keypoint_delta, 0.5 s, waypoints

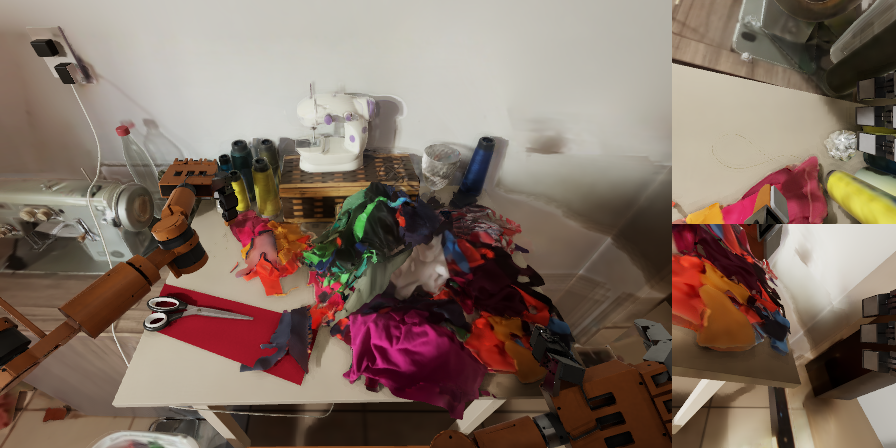R 429 578 268, -1 64 77, -87 -38 30, 114, tips -129 -30 147, -227 -163 111, -203 -195 108, -175 -220 96. L -338 617 671, 6 95 -30, -84 21 50, 112, tips -130 43 141, -205 169 112, -180 199 111, -150 222 100. Base. Camera 679, 0 70 71, 100 1 0

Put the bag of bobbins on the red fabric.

R500500500500500500500500500t500500500i500500500m501500501r500500500 L500509495501499504492504504t500501500i499500498m499500499r500500500
